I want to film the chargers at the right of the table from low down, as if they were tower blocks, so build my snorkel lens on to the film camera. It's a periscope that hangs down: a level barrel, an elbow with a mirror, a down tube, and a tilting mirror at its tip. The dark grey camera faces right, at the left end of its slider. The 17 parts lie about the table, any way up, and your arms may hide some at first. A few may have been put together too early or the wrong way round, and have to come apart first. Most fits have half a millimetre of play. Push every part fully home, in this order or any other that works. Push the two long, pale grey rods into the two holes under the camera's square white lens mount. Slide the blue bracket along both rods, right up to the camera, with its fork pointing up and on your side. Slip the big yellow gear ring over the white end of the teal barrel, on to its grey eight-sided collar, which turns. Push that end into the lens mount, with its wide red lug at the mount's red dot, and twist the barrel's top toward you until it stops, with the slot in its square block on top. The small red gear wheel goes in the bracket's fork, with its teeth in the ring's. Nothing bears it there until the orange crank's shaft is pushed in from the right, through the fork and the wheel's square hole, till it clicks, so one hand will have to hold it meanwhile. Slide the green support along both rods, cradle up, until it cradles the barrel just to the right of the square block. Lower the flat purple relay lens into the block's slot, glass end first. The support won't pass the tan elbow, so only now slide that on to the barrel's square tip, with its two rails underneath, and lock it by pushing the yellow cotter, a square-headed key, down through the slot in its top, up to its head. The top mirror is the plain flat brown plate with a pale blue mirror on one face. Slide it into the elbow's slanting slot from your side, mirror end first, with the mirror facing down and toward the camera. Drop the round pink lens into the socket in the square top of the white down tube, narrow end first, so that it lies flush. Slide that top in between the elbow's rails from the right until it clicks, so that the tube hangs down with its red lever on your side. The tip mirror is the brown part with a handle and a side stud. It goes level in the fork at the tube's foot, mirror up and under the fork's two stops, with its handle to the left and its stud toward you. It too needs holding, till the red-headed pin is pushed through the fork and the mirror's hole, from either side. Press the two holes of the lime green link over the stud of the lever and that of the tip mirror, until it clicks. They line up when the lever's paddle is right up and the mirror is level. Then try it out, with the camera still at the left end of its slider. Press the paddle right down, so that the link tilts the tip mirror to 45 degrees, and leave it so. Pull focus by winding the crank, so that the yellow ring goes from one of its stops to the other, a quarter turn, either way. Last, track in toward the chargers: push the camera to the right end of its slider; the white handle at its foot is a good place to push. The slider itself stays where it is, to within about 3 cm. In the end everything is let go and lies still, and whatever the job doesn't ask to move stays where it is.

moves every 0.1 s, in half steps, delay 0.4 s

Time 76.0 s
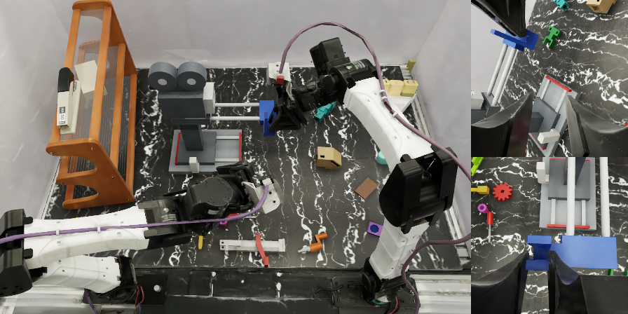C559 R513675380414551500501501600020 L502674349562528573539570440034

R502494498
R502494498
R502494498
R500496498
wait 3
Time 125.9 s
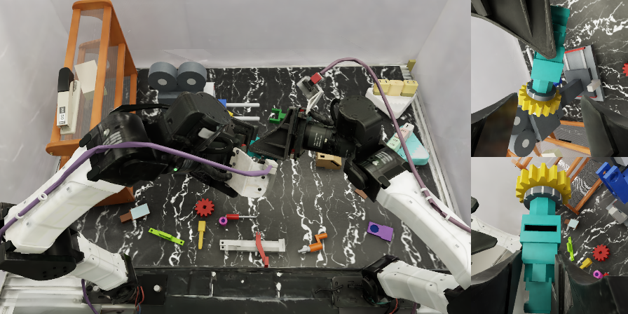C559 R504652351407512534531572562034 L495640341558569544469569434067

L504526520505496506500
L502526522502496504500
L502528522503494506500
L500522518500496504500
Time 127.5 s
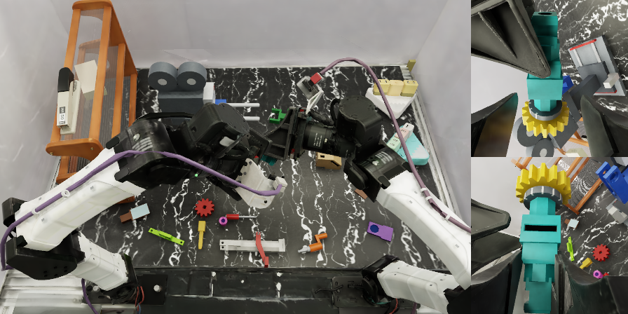C559 R504652351407512534531572562034 L498647345553571546456570443067

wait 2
L505508509500502504507
L512516519501506506507
L514518521501508508506
L518524520501508508500
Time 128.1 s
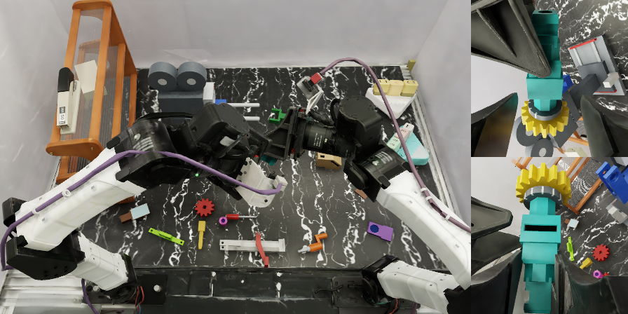C559 R504652351407512534531572562034 L498647346553571547457570443067

L522524514501510506500
L519518508500510502500
L517516506500510502500
L519514506500508500500
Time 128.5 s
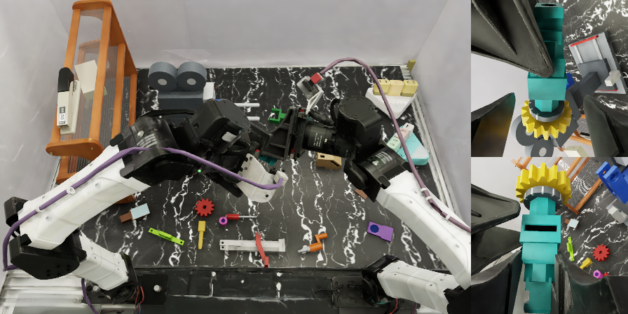C559 R504652351407512534531572562034 L498648348551571548457570442073

L517514506500508500500
L517514508500508500500
L517514508500508502500
L517510504500508502500
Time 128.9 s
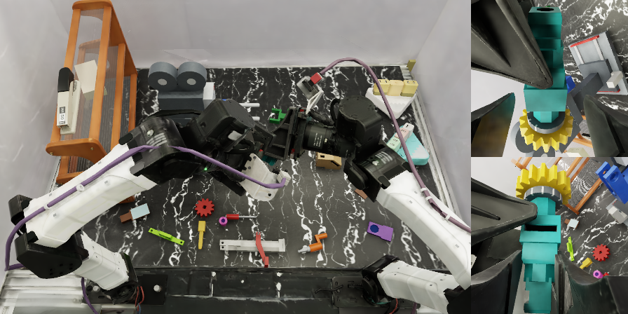C559 R504652351407512534531572562034 L499651351550572548456569443073

L514508500500510502500
L512508499498508502500
L510506497498508502500
L510504497498508502500
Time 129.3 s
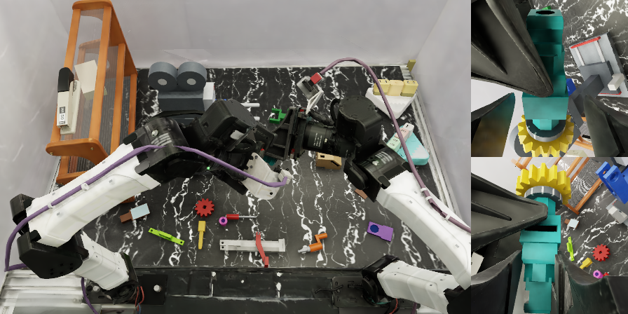C559 R504652351407512534531572562034 L500653352550572549456569443073

L510504497498508502500
L508504497498508502500
L506500499
hold
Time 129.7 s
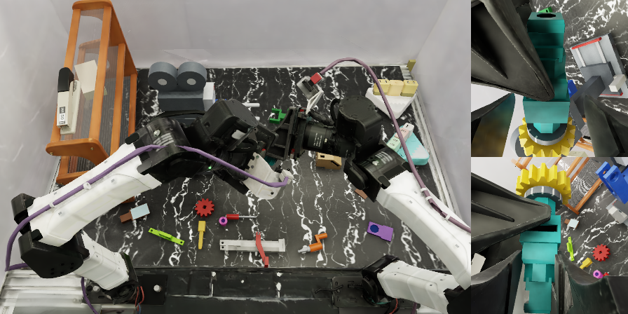C559 R504652351407512534531572562034 L500653352550572548455569443073

L500496498
L500494498
L498494500
L498494500
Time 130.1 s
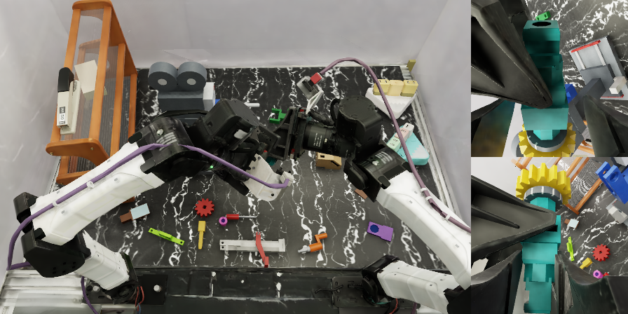C559 R504652351407512534531572562034 L501654352551573546453568444073

L498494500
L498494500
L498494500
hold
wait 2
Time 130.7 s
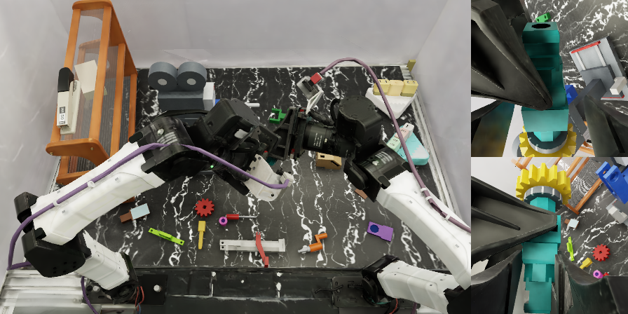C559 R504652351407512534531572562034 L502654352551573546453568445073

hold
hold
hold
hold
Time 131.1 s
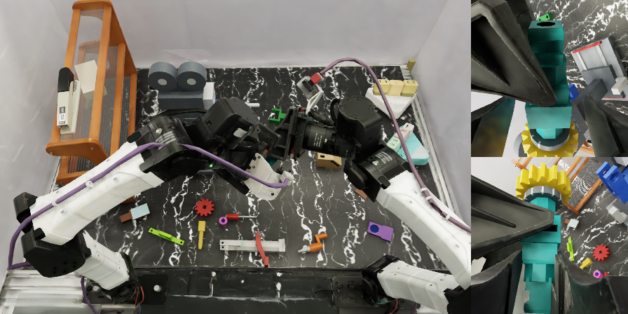C559 R504652351407512534531572562034 L502653352552572546453569445073

L500500500500498500460
L500500500500498500460
L500500500500498500460
L500500500502498500461
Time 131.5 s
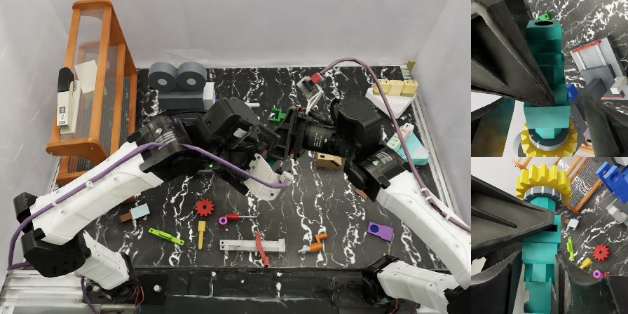C559 R504652351407512534531572562034 L501654352551573546453568445073

L500500500502500500461
L502500500500500500461
hold
hold
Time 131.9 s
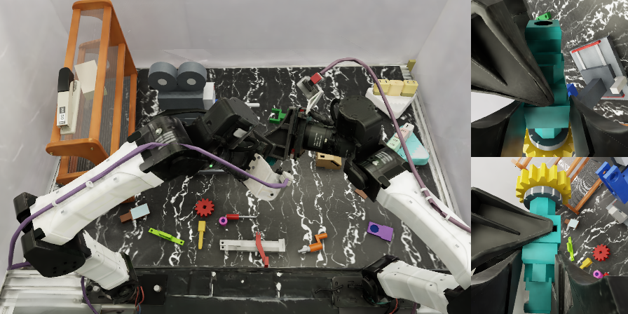C559 R504652351407512534531572562034 L501654352551573546453568445040

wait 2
R500502500500500500514
R500502502498500500513
R500502500498500500512
R500504500 L502496500
R512500499 L502494500
R526498495 L502494500
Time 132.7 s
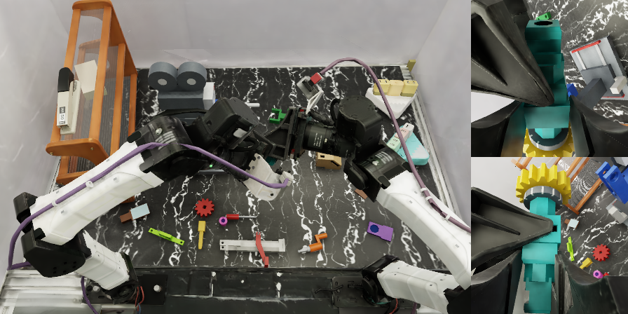C559 R504652351407511534531572563039 L501654352551573546452568444040

R540494494 L502494502
R545492489 L502494502
R540496483 L502494502
R526504483496498496500 L502494500
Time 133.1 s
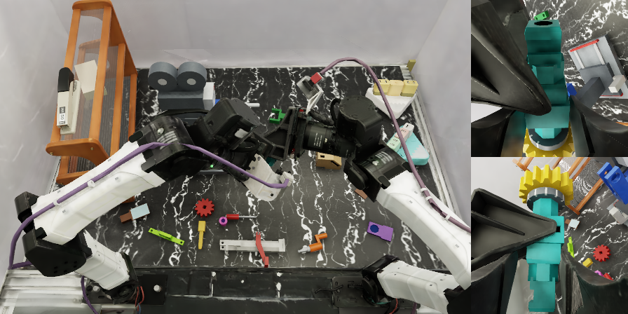C559 R504652351406511533531572563045 L501654352550574545452567444040

R521510486493498495500 L502494502
R521512488493498495500 L502494502
R525512489495500494500 L500494502
R525506489497500494500 L502494500
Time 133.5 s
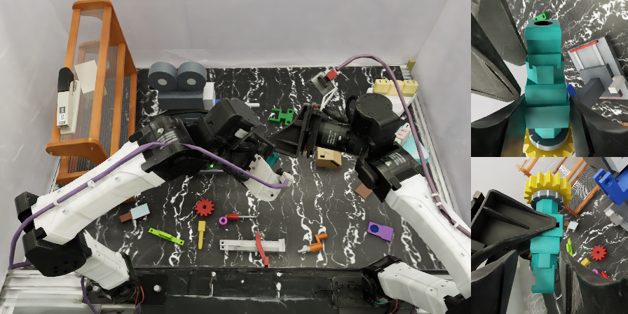C559 R510648351407509535530571564045 L501654352551574545452567444040

R525506487 L502496500
R523508487497498494500 L502496500
R517508492 L500496502
R511506491 L500496502
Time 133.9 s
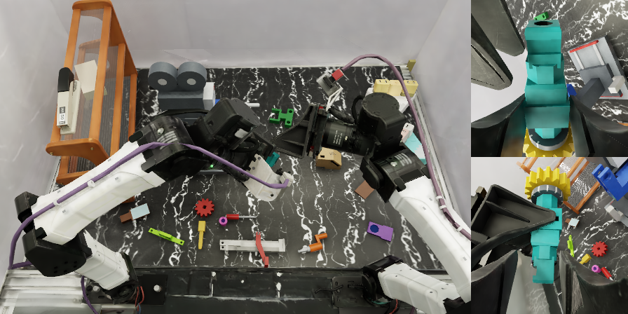C559 R512648350406509534530572563045 L501654352551574545452567444040

R507506491
R505504493
R506504495
R506504495
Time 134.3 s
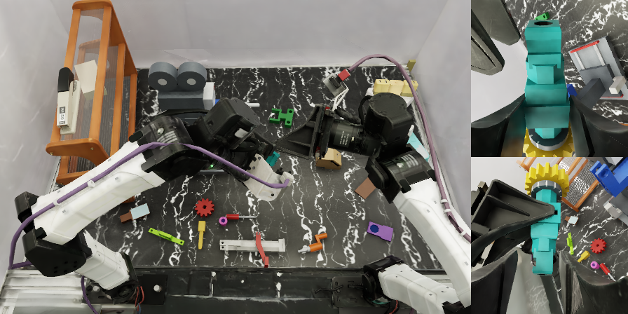C559 R515648350406510534530572562045 L502654352551573545452568444040

R506502495
R504498498
R504496500
hold
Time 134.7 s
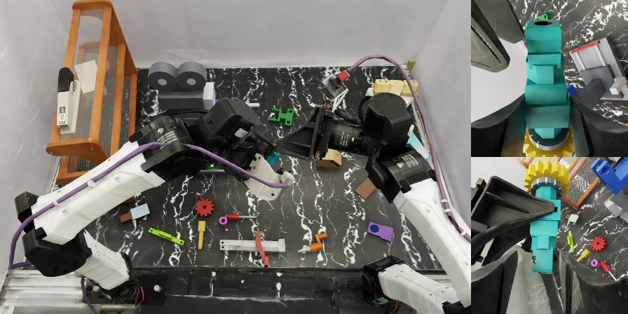C559 R515649349406511533530572562045 L502654352551573545453568444040

hold
hold
hold
R497500523500498504500
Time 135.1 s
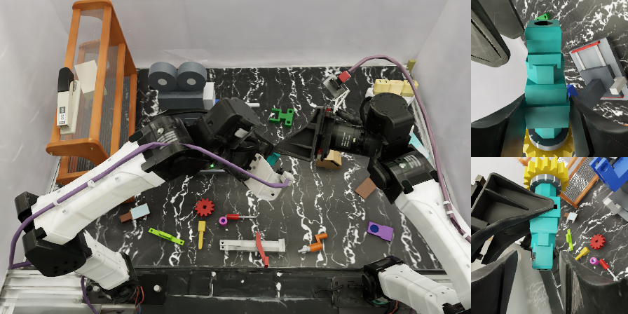C559 R516649349406512533531572562045 L502654352551573545453568444040

R497500545499496506500
R494502571499494510500
R492504585499494512500
R490504588502492514500
R490500588504490516500
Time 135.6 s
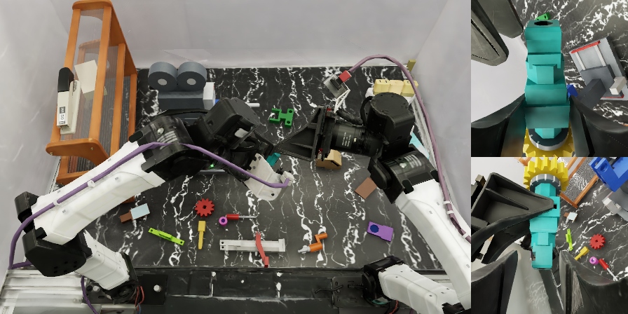C559 R516649349406512533531572562045 L502654352551573545453568444040

R492492569506490515500
R492496571506490515500
R492500571506490515500
R491502578506490515500
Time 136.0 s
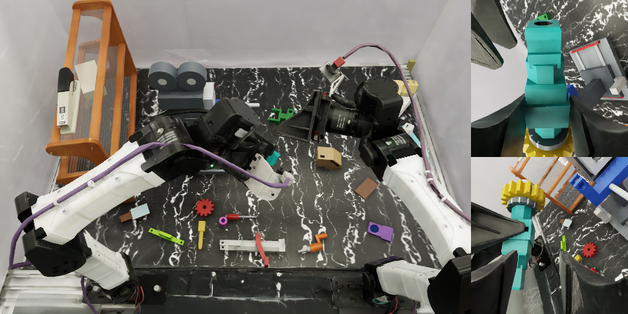C559 R515652362405509531527575561045 L502654352551573545453568444040

R491512584504492516500
R493516583502492516500
R495514579504492516500
R495516579504492516500 L520510496498510502490
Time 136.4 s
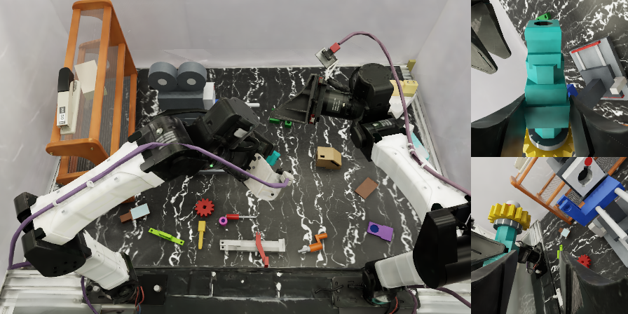C559 R514654374404503527520575563045 L502654352551573546453568444040

R495520579504492516500 L542518493494520503490
R494520575504492514500 L555524492492528505490
R495526577502494514500 L575522508492530501490
R497530577500494514500 L587518522491528495490
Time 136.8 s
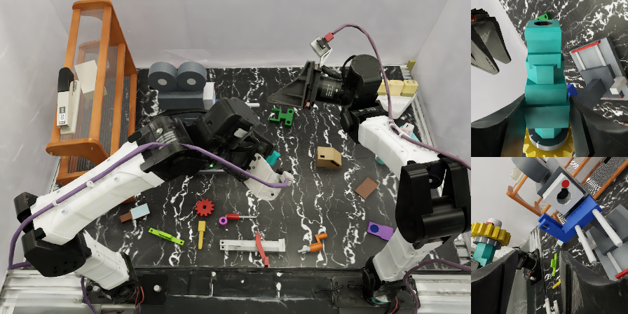C559 R514658388403497524513576563045 L502654352551573545453568444040

R496530573500494514500 L588510530491524491490
R496538573498494514500 L564500549493508489490
R496544573496494515500 L543492564496492486490
R498542569496496515500 L528490567497482488490
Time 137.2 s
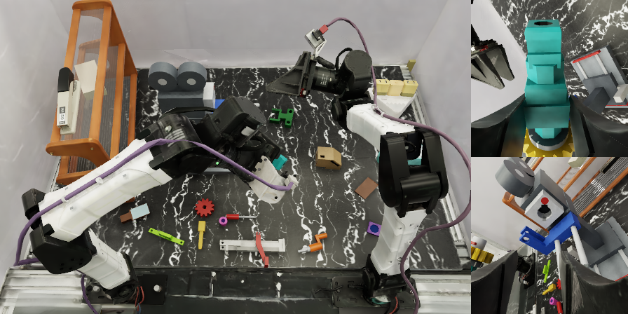C559 R513662400402491519506576565045 L507656351555574538447566447040

R499530544495498511500 L514498575497470492490
R500518520493500507500 L507506580495462494490
R500502504494500505500 L495522583496454498490
R500496502 L486532586494448501490
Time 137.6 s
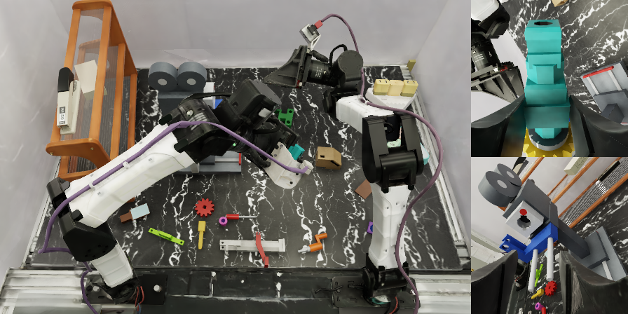C559 R512668412402486515499575567045 L515656359559573535449567446040

R500498504496502504500 L480540587494444503490
R500502504494502505500 L478542587494444503490
R501504506494502503500 L471548584494444503490
R501508508494504503500 L468548576494450503490
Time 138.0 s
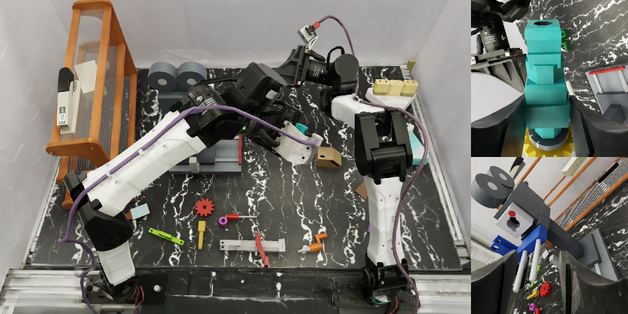C559 R512671416402484514497575566045 L516655369556571543461568438040

R499510508496504502500 L469544564494456503490
R499508508 L474536553494464503490
R499508508 L479530545496470500490
R501506506 L480528536496476500490
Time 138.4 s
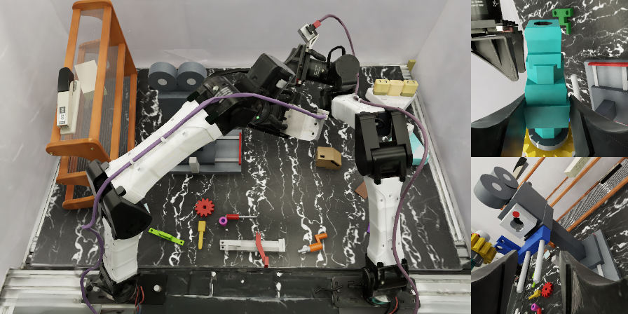C559 R512670415402483513496575566045 L514660381544572554477567429040

L479530531494480503490
L483528528496482502490
L487528528496484502490
L487528526496484504490
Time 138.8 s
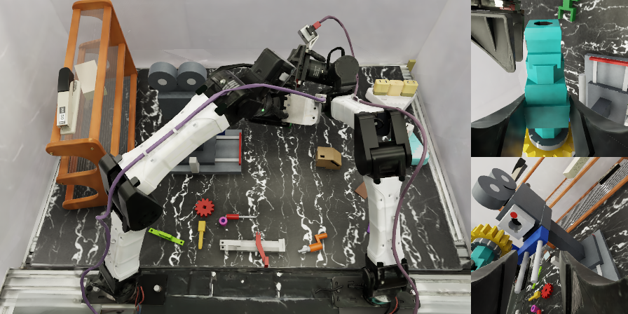C559 R512671416403482514496576565045 L511664388536572559489566426040

L489526525496484502490
L489524525496486502490
L488522519496488504490
L490518515498490504490
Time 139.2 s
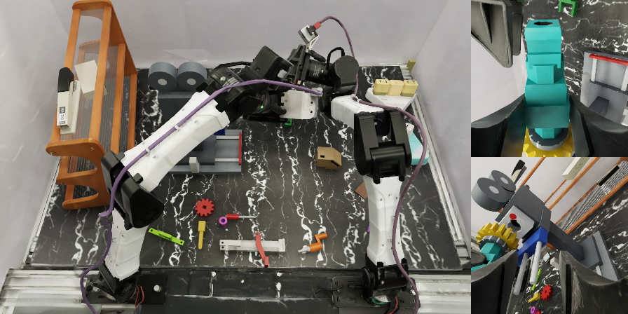C559 R512671416403482515496576565045 L510665391533573560494565424040

L491516511498492504490
L491516509499494506490
L493516509499494506490
L493518509499494506490
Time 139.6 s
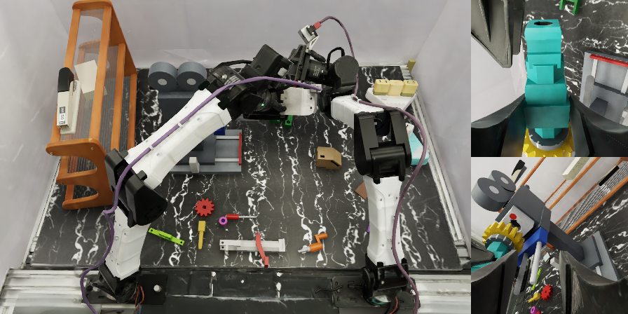C559 R512671416403482515496576565045 L509667393531573561498565424040

L493516509496494504490
L494514505496496504490
L494506503
L494502499
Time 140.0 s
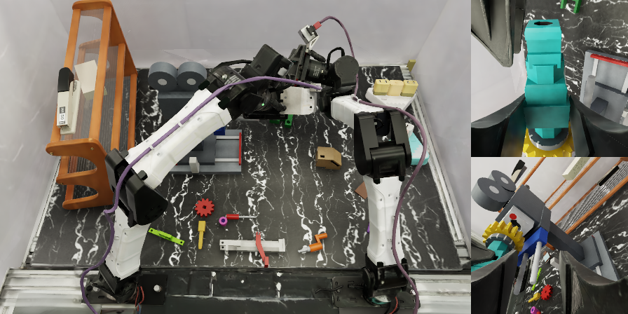C559 R512671416403482515496576565045 L509667394530573561499565424040

L496498496
hold
hold
hold
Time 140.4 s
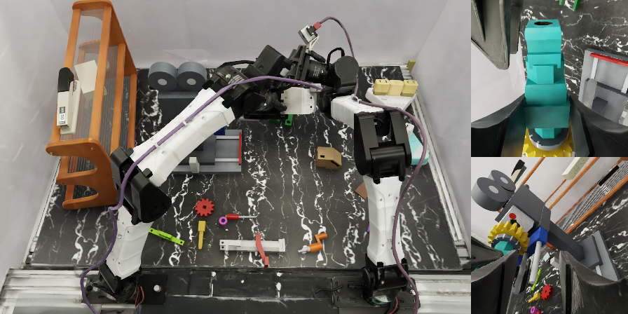C559 R512672416403482515496576565045 L508669395528574561499564423040

hold
hold
hold
hold
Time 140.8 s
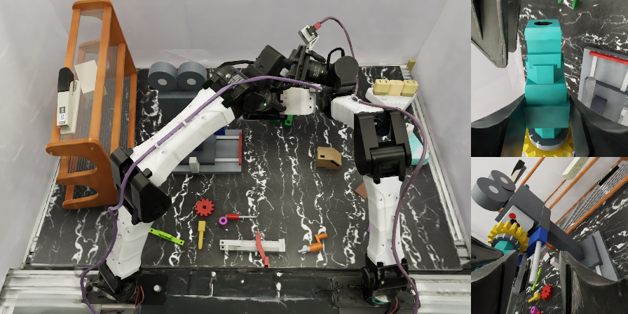C559 R512672416403482515496576565045 L508669395527575561499564423040

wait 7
L496498498
L490498499
L484498498
L482498498
L487494495
L496488496504504496490
L500488496504504498490
L500492496
L500492496
L500492496
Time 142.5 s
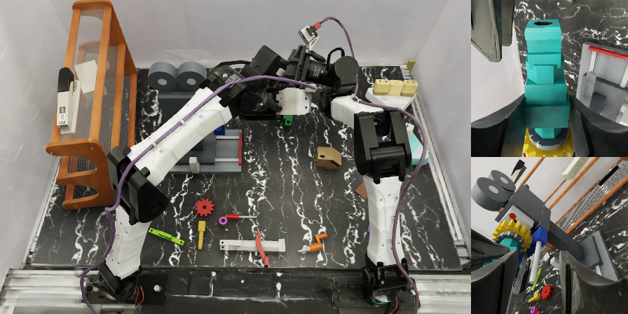C559 R512672416403482515496576565045 L505671395525576560499563422040

L500492496
L500492496
L500496498
hold
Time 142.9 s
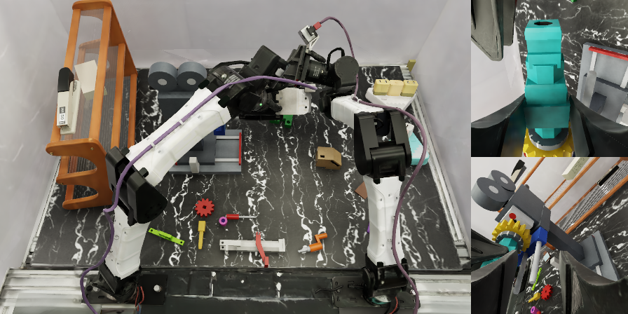C559 R512672416403482515496576565045 L505670395526575561499563422040

hold
L502504500
hold
hold
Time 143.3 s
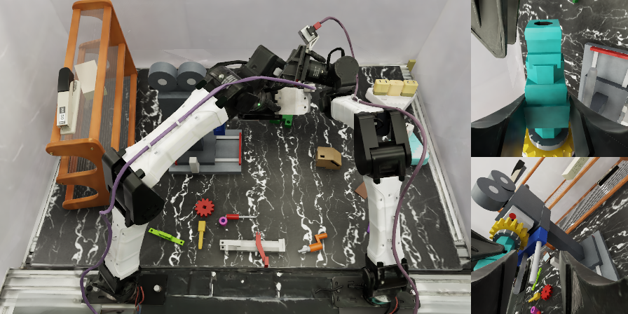C559 R512672416403482515496576565045 L505669394527574561499564423040

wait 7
L496502502
L492504503
L490504503498498502490
L488504503
L484504504
L482504504498496502490
L476504505
L472504503
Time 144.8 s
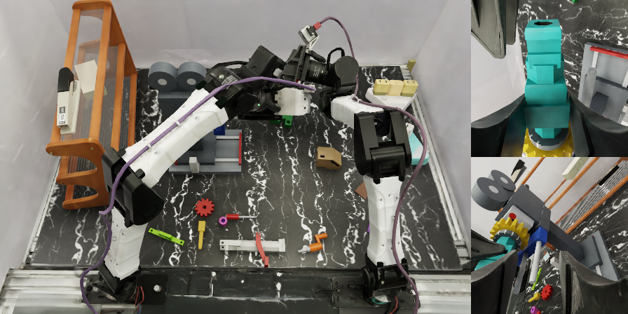C559 R512672416403482515496576565045 L505669394527574561498564423040

L466502502
L462502500498496504490
L464504500
L470502499
L474500499500498504490
L472500499
